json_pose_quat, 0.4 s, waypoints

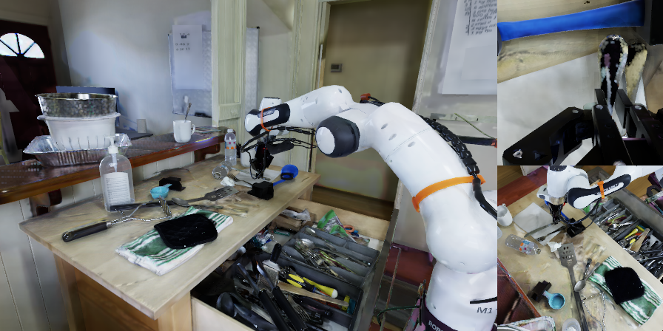R 766 -292 51, 17 -3 -99, 5 100 -2, 16. Camera 15 626 464, 64 -71 -30, -74 -67 2
{"arm": {"position": [0.766, -0.292, 0.051], "rotation": [0.084, 0.023, 0.996, -0.014], "gripper": 0.016}}

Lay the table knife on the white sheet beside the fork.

{"arm": {"position": [0.774, -0.298, 0.024], "rotation": [0.102, 0.028, 0.994, -0.003], "gripper": 0.000}}
